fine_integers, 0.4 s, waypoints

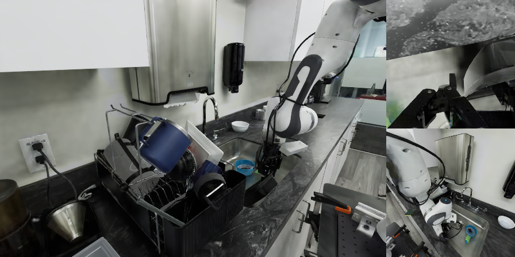R 380 -184 -7, -2 11 -99, 35 93 9, 51. Camera 241 564 472, 54 -77 -34, -82 -57 -1
38019,-18405,-742,-5573,-30493,-1599,5099

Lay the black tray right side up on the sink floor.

38310,-18817,-1071,-5339,-30763,-1582,5098
